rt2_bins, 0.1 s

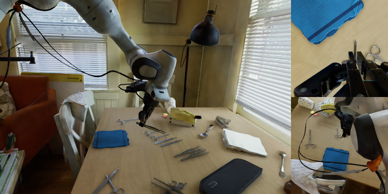R 595 126 83, -18 27 -95, 78 62 3, 7. Camera 252 -579 432, 43 86 -27, 90 -44 3

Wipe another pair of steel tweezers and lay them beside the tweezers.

0 132 117 128 126 127 137 255
